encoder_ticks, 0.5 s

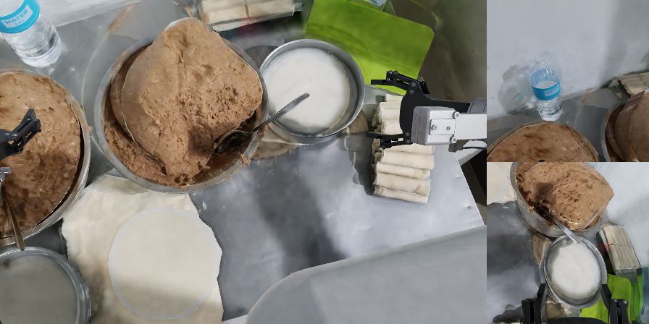R joints -28 31 17 -120 -13 0 60, 350 -199 221, 53 60 -60, 84 -30 45, 70. L joints 9 18 -21 -117 2 55 -42, 460 328 266, 78 -20 -59, -25 -97 1, 70. Camera 112 76 951, 28 -8 -96, -27 -96 0
1725,2397,2241,679,1896,2051,2735,70,2147,2256,1805,713,2072,2668,1571,70

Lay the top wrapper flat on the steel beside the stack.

1808,2507,2000,671,1722,1885,2732,61,2147,2256,1805,713,2072,2668,1571,70
